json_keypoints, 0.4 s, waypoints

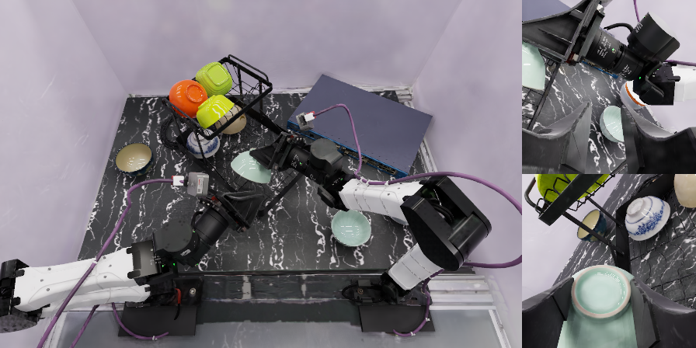R 332 40 204, 63 77 -5, 54 -49 -69, 54. L 161 53 275, 80 -59 5, -49 -62 61, 30. Camera -126 25 850, 51 2 -86, 0 -100 -2
{"right": {"points": [255.4, -52.2, 210.3, 311.6, 58.4, 229.5, 351.4, 22.2, 178.4]}, "left": {"points": [64.5, 123.9, 269.3, 148.6, 37.4, 290.6, 173.2, 68.0, 260.2]}}

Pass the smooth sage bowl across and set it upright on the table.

{"right": {"points": [207.5, -71.1, 242.4, 277.0, 27.5, 268.5, 298.7, 8.6, 219.0]}, "left": {"points": [51.2, 112.3, 261.7, 142.3, 35.2, 289.9, 163.9, 64.4, 255.4]}}
